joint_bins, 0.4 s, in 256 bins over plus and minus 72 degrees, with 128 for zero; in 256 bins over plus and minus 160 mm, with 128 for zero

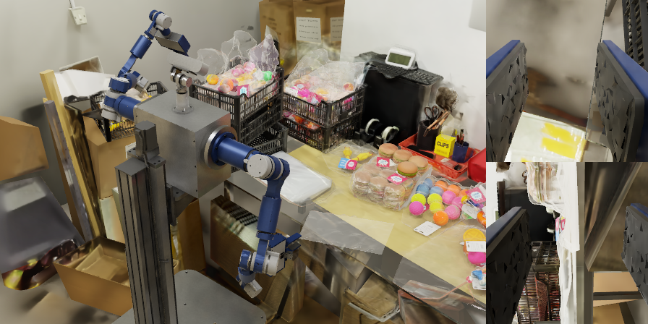R joints -122 80 65 -63 37 -68 68, 351 -309 4, 99 -14 -1, -1 0 -100, 40. L joints -154 -54 108 -81 -39 101 -12, 665 587 453, 56 2 -83, 5 -100 1, 30. Torso joints 600. Base. Camera -1250 -1322 1595, 65 53 -54, 63 -78 0

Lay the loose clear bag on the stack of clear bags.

136 129 130 130 128 134 128 118 128 128 128 128 128 128 128 89 128 128 128 128
